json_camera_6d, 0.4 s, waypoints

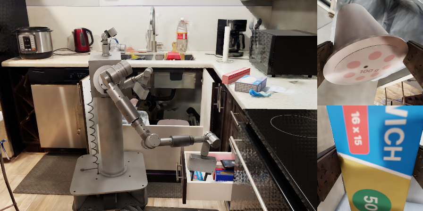R 227 438 1613, -14 93 35, 99 14 4, 65. L -188 -24 2260, -40 82 40, 48 56 -68, 73. Camera 1390, 0 -94 -34
{"right": {"position": [0.227, 0.438, 1.613], "rotation": [0.010, -0.353, 0.936, 0.990, 0.138, 0.041], "gripper": 0.065}, "left": {"position": [-0.188, -0.024, 2.260], "rotation": [0.783, 0.080, 0.616, 0.476, 0.560, -0.678], "gripper": 0.073}}

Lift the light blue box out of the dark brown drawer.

{"right": {"position": [0.227, 0.438, 1.613], "rotation": [0.011, -0.353, 0.936, 0.990, 0.138, 0.041], "gripper": 0.050}, "left": {"position": [-0.211, 0.021, 2.242], "rotation": [0.829, 0.169, 0.532, 0.389, 0.509, -0.768], "gripper": 0.062}}
